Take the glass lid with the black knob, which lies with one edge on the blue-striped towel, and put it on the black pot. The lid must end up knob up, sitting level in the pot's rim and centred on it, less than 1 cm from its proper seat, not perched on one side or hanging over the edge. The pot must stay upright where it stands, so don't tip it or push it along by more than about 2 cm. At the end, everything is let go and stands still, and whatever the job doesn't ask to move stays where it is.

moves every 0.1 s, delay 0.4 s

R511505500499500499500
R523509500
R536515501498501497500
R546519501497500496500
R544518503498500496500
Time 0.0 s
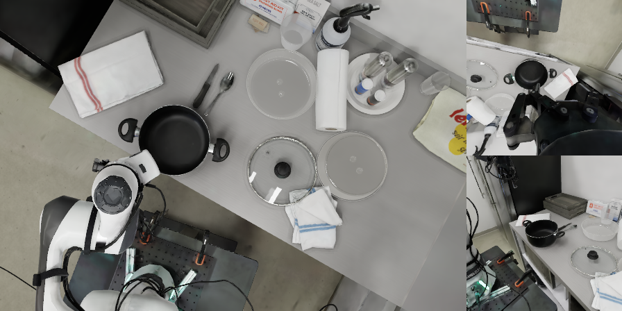C586 R427779266483597519406478527084e425706134

R544518504498499496500
R545519504498499495500
R548520503497499495500
R539515503498499496500
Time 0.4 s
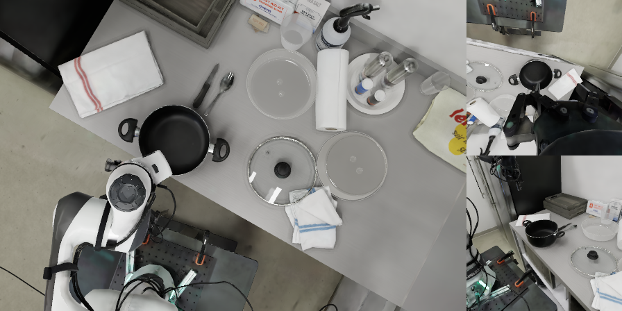C586 R436783266484597516407479529084e425705136

R539515504498499496500
R542515505498499495500
R547517505498499495500
R539513505498499496500
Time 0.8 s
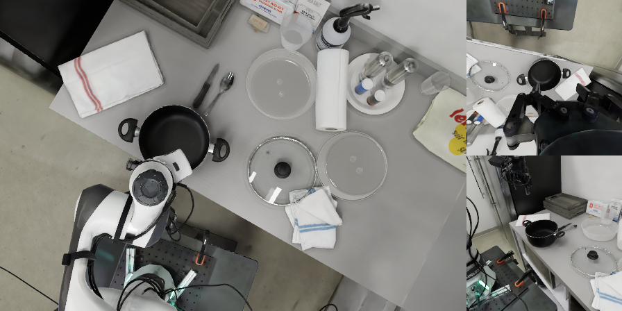C586 R448788266486598514406483530084e426703141

R541514506498499496500
R543515506497499496500
R548517506497499495500
R540514506497499496500
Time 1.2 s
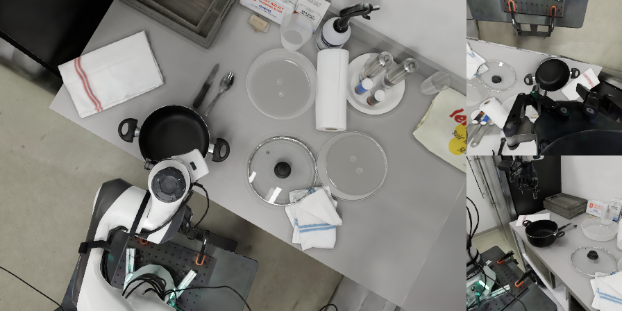C586 R458794265489599512406486532084e427701146

R541515506497499496500
R543516506497498495500
R548518506497498495500
R541515506498498496500
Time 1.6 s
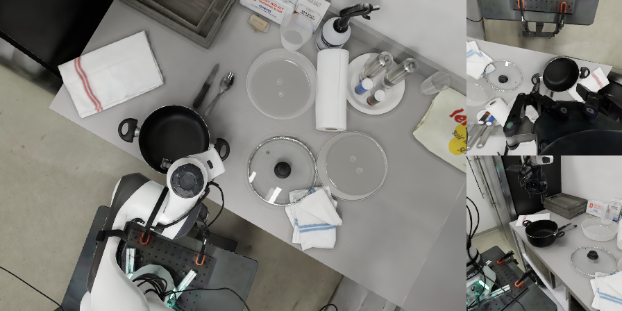C586 R469799265491599509406489533084e429699153

R542516506498499496500
R544517506497499495500
R548520505497499495500
R540516505497499496500
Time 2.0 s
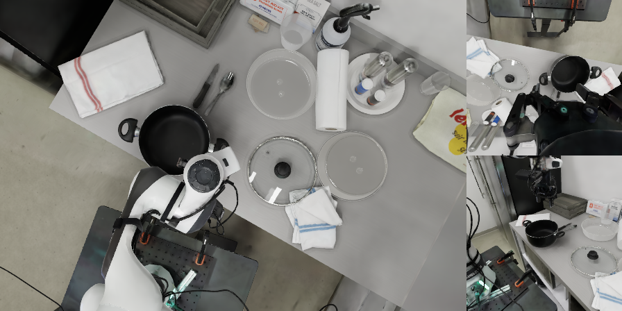C586 R479804266494600506406492533084e432698160

R541518505497499496500
R544519506497498495500
R548521505497498495500
R540517505497498496500
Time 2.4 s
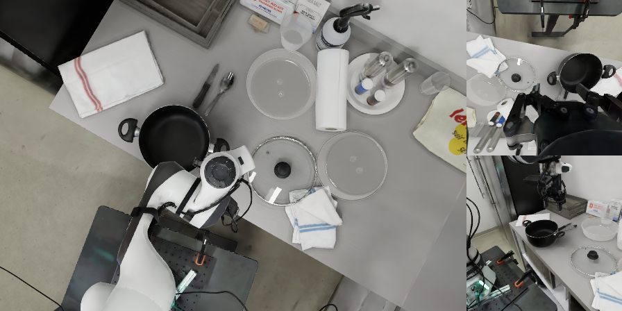C586 R490810266497600504406495535084e436697167

R541519505497499496500
R543521505497499495500
R547524505497499495500
R540519504497498496500
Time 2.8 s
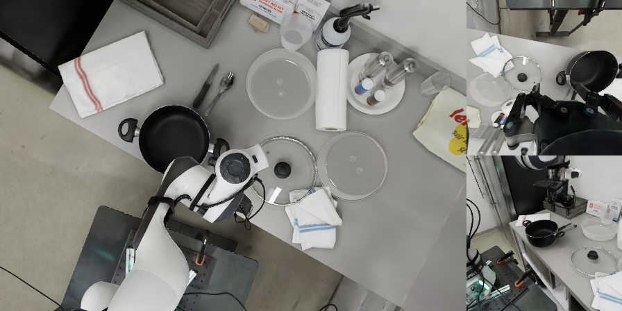C586 R500815266499600501406499535084e440698175

R540521504497498496500
R542523505497498495500
R545526505496499495500
R538521504497499496500
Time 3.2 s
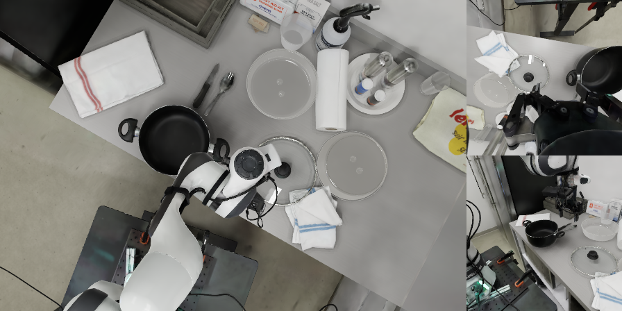C586 R510822266501600499407502536084e445699183

R539524505497498496500
R540527505497498495500
R543530505497498495500
R536525504497498496500
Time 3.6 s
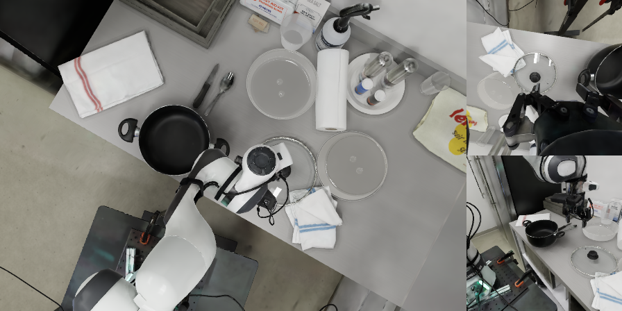C586 R519829266504600496407505537084e450702191

R535528504498498497500
R534530504499498497500
R533531505499498498500
R526524505
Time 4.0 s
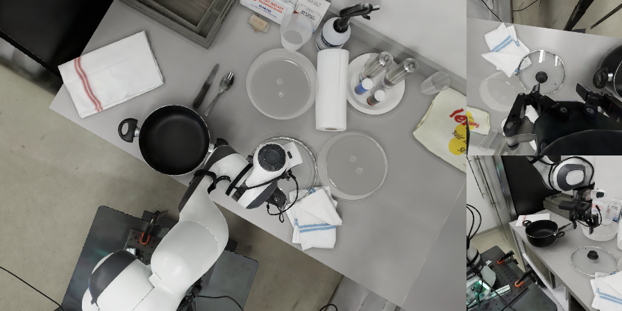C586 R528837266506600494407508537084e455706199

R521522506
R517520507
R514518507
R512516507
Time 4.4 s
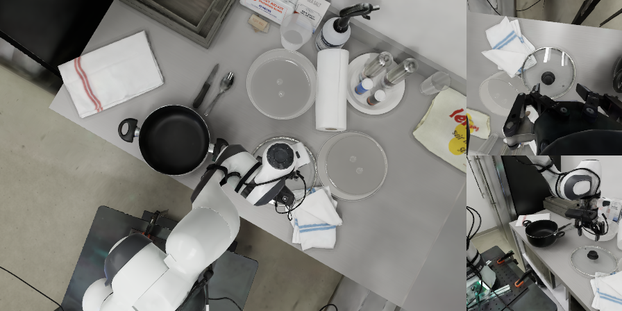C586 R535846266508599491408511536084e460711206

R511513507
R509511507
R507509507
R506509507
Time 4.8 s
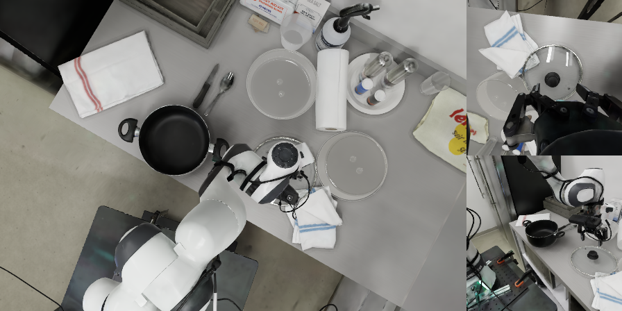C586 R539852266509599490407512536084e464715210

R506509507
R506509507
R505506506
R505503506
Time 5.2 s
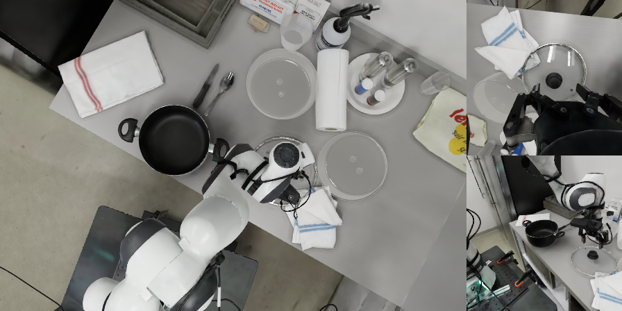C586 R540856266509599490407512536084e465717212

R505501506
R505499506
R504499506
R504499506
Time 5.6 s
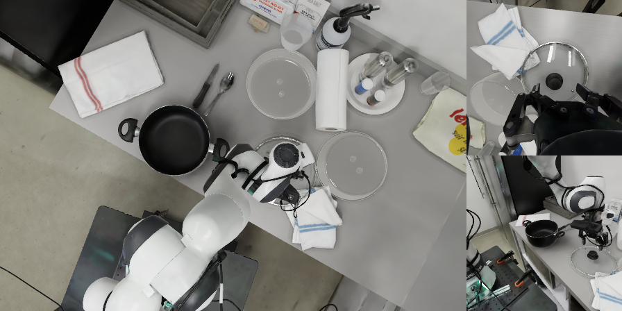C586 R540859266509599490407512536084e466718214

R504499505
R503500503
R501501502
hold
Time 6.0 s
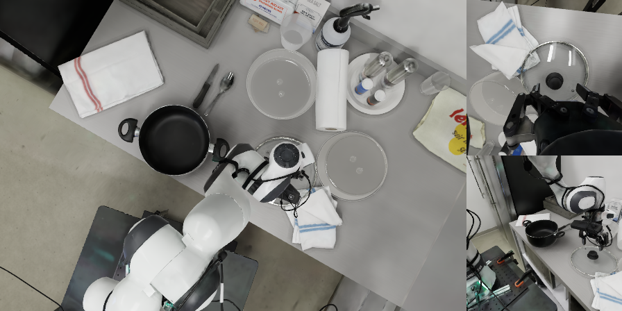C586 R541859266509599490407512536084e467719214

hold
hold
hold
hold
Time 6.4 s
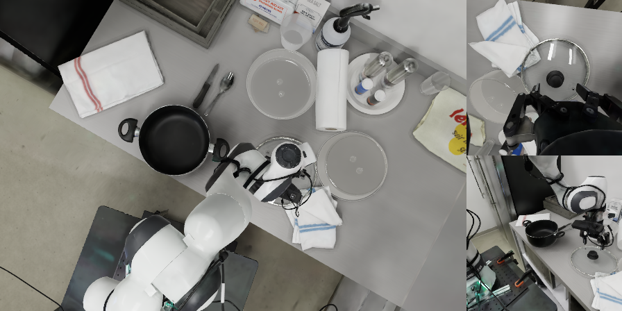C586 R542859267509599492407511535084e467719214

R501509499500500500492
R502517499500500501492
R502520499500500501494
R503521500
R503519501
R503516502
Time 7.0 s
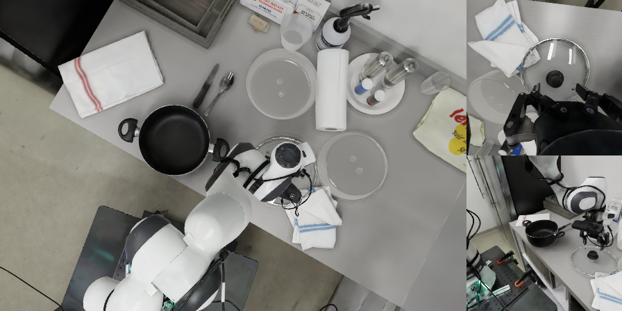C586 R542860268509599492407511535079e468720214

R502513502501500501500
R502510501
R502509501
R502509500
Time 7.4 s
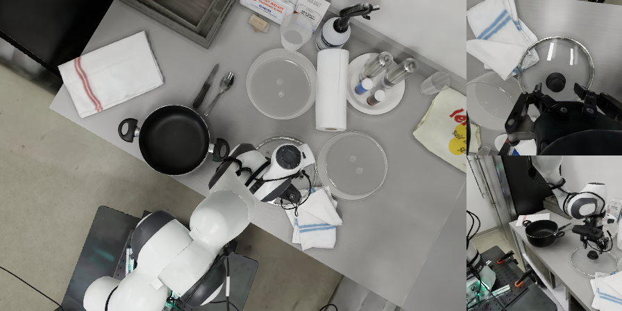C586 R542866267508599492407510535076e470723216

R502509501
R501507501
R501505501
R501502501
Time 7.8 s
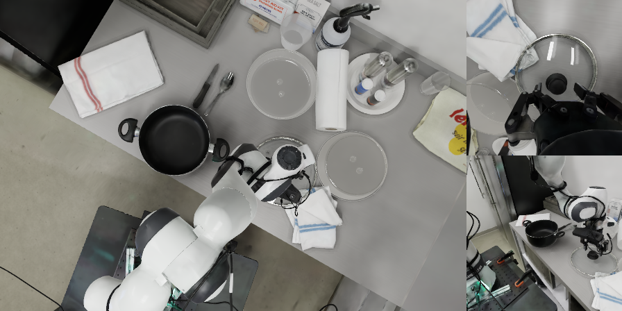C586 R542869267507599492407509536076e471725217

hold
hold
hold
hold
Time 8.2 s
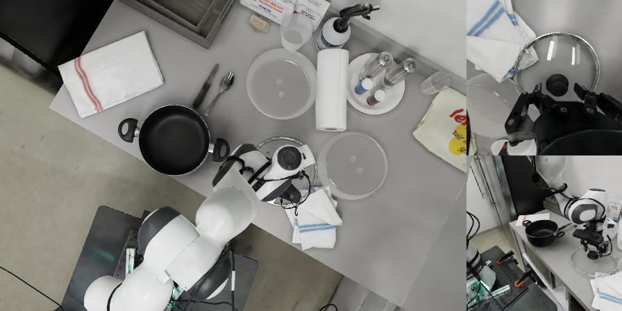C586 R543871267507599492407509536076e472726218

R500500500500500500460
R500500500500500500460
R499500500500500500460
R499500500500500500460
R500500499500500500460
R500500499499500500460
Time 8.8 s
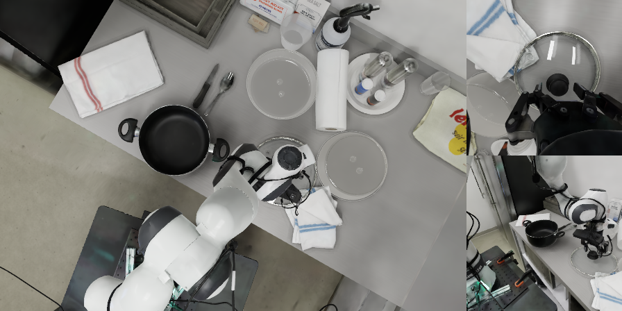C586 R543871268507599493407509535069e472726218

R500500499499500500460
R500500499499500500460
hold
hold
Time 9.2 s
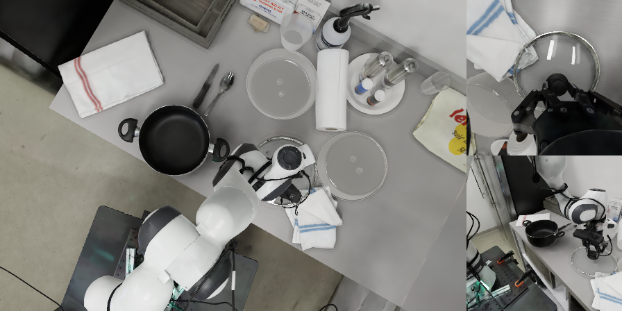C586 R543871268507599493407509535046e472726218

hold
hold
hold
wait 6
R500491499
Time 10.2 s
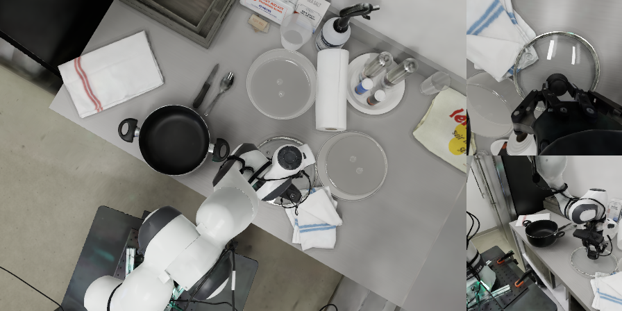C586 R543871268507599493407509535046e472726218

R500483499
R500467499
R501452499
R497432501502500500490
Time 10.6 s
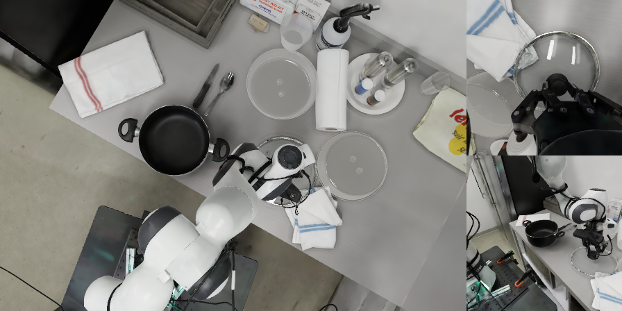C586 R543871268507599492407509535046e472726218

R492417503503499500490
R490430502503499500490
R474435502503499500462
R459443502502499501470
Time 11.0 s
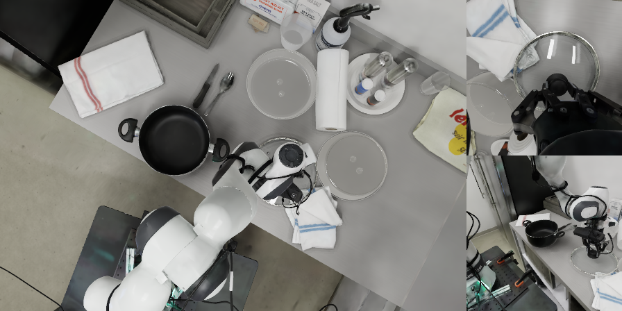C586 R543867267506599490407509535046e471724217

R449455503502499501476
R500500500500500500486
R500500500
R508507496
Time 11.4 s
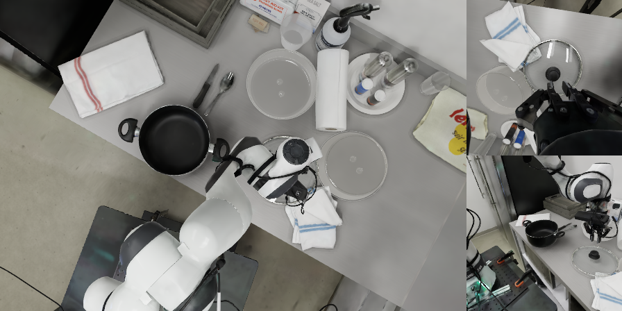C586 R542847270506600493406508534020e465715210

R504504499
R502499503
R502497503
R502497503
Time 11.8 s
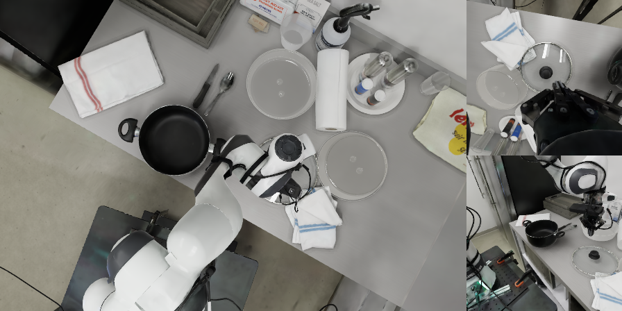C586 R537841272505600493406507534000e461711207

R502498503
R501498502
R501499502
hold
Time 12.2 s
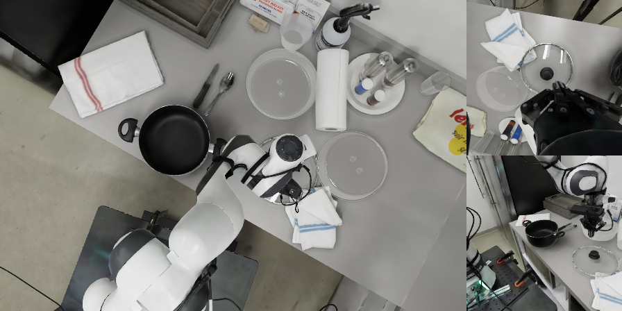C586 R537842271505600492406507534000e461712207

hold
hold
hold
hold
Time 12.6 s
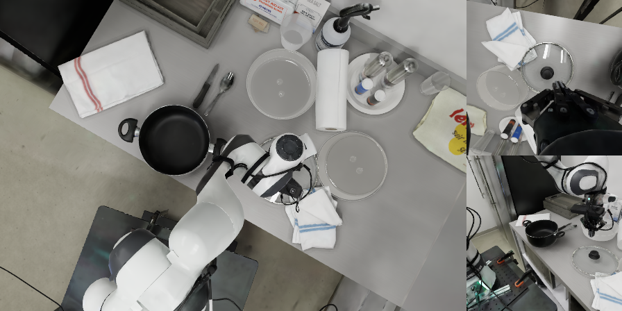C586 R537842272505600492406508533000e461712207

hold
hold
hold
R502505498500499501540
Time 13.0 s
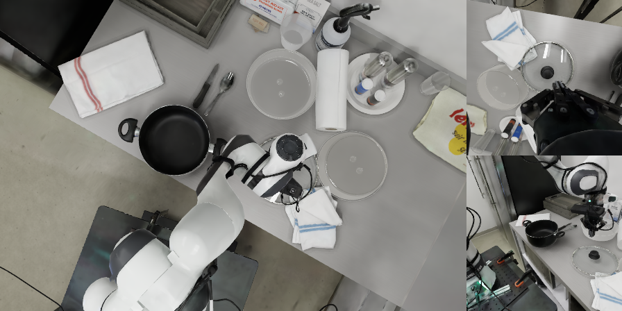C586 R538842272506600493406508534001e462712207

R505510497500500500540
R509521495500500500540
R512530495500500500540
R512541494499499500540
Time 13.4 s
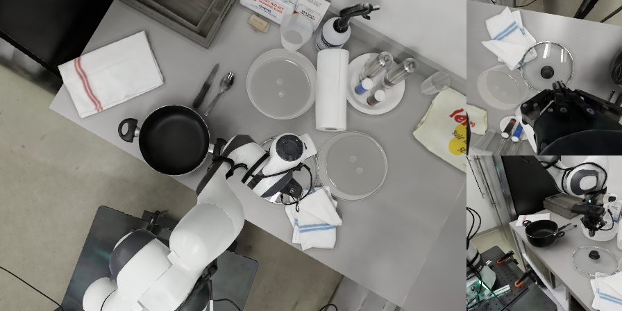C586 R538842272506600493406508534001e462712207

R512548495499499501540
R509539498500499501536
R509536500500499501527
R508532502500499501518
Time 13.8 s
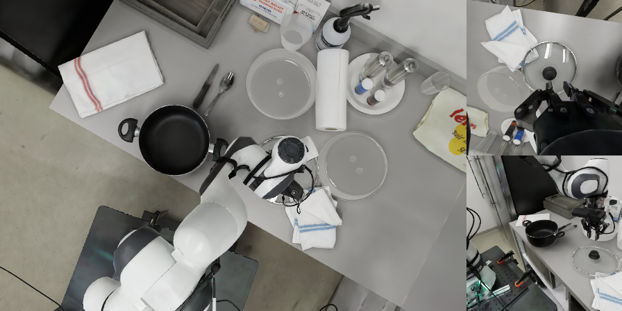C586 R540846270506600493407509535035e464714209

R507529503501499501509
R506522504
R505520503
R504517503
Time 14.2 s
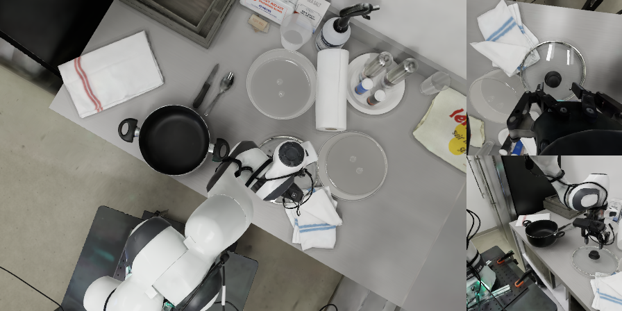C586 R542858268507599491407510536072e468719213

R503516503
R503515503
R503514503
R503513503
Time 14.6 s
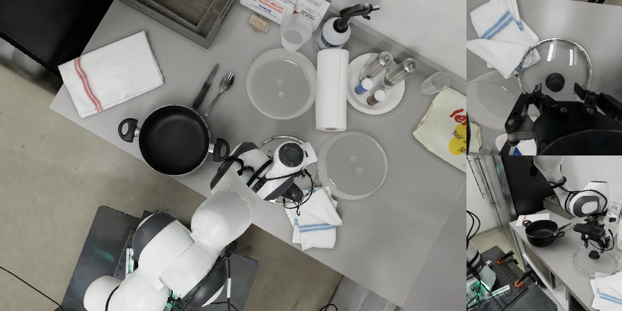C586 R543864268507599491407510536076e470722216

R503513503
R503514503
R503511503
R502508503
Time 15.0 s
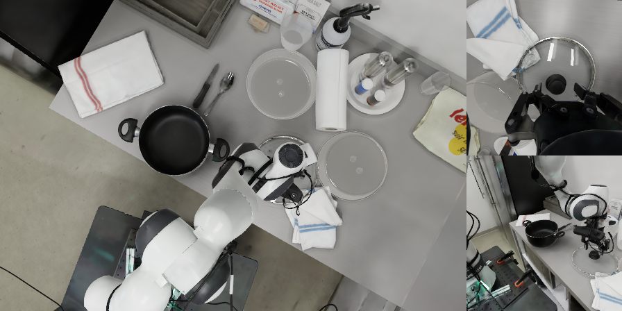C586 R543867267507599491407510536076e472724217

R502506503
R502504503
R502503503
R502503503
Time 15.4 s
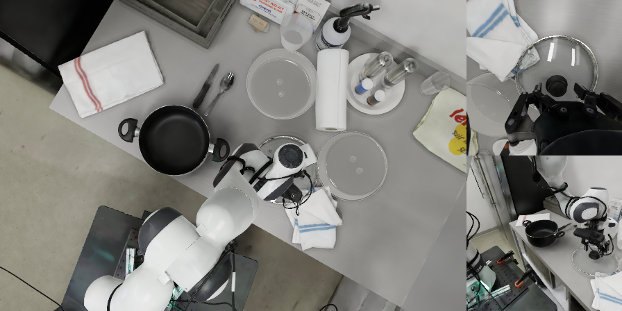C586 R544870267507599491407510536076e473726218

R502503502
R501503501
R501502500
hold
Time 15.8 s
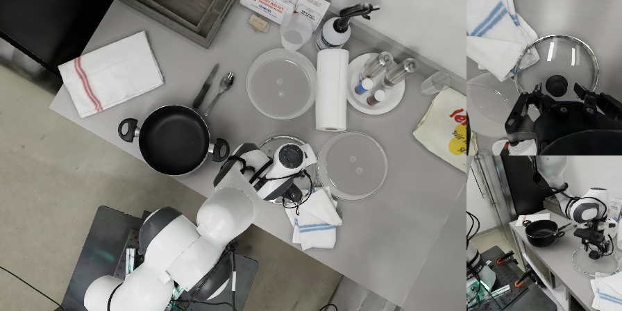C586 R544870268507599492407509536076e473726218

hold
hold
hold
hold
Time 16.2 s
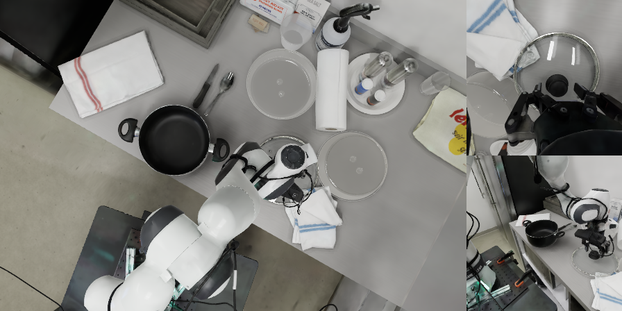C586 R544871268506600492407508535076e473727219

R500499499499500500460
R500499499499500500460
R500499499499500500460
R499499499499500500460
R499500499499500500460
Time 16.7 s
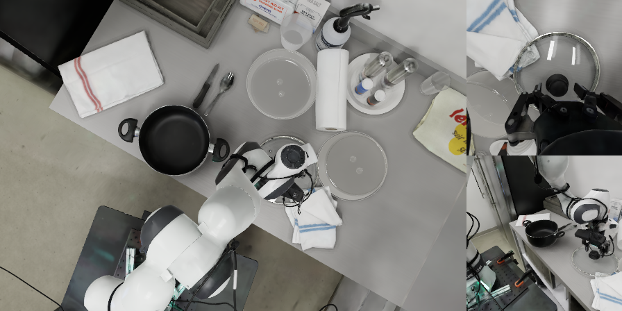C586 R544871268506600493407508535075e473727219

R499500499499500500460
R499500499499500500460
R499500499499500500460
hold
